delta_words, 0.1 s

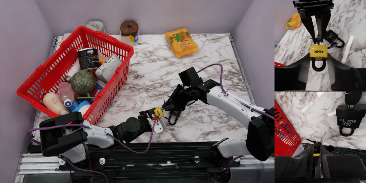R 136 837 389, -46 87 20, 71 49 -50, 17. L 85 831 347, 79 17 59, 45 48 -75, 44. Camera 938, 0 87 49, 100 0 0

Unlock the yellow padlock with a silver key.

R left 3 up 1 ccw 1 close 17 L right 0 tipaway 0 close 44
